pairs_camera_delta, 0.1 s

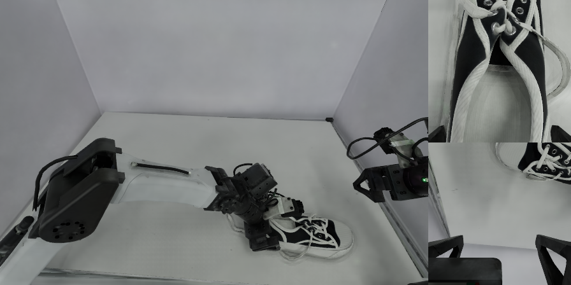R 369 91 484, -10 25 96, -99 10 -13, 93. L 153 232 577, 61 61 51, -1 65 -76, 93. Camera 594, 1 -75 -66

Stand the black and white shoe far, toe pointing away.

R: position x=+0 y=+0 z=+0 grip=+1 | L: position x=+8 y=+4 z=+1 rotation rx=+0.0 ry=-0.1 rz=+0.0 grip=+1
